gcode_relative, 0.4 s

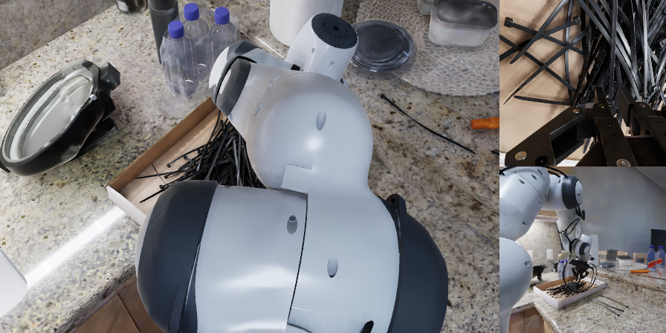R 646 291 60, 3 31 -95, -33 90 28, 18. Camera 98 12 861, 49 28 -82, 50 -86 0

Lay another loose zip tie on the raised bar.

G91 G1 X-1.6 Y-2.1 Z-6.5 A7.1 B2.1 C1.8 S17.1
